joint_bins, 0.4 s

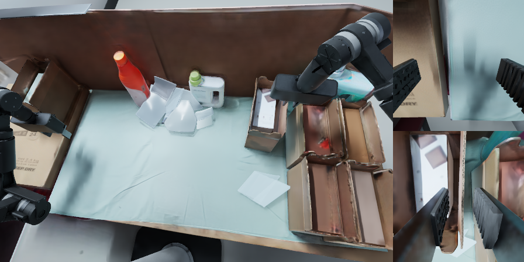R joints -21 43 31 -90 65 94 43, 589 -441 240, 26 -3 -97, -13 -99 0, 25. L joints -111 -91 103 -109 -5 129 -14, 487 425 117, 0 0 -100, -3 -100 0, 80. Camera 204 -241 827, 41 13 -90, 10 -99 -10

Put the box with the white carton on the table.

113 121 122 110 118 113 145 65 128 128 128 128 128 128 128 255
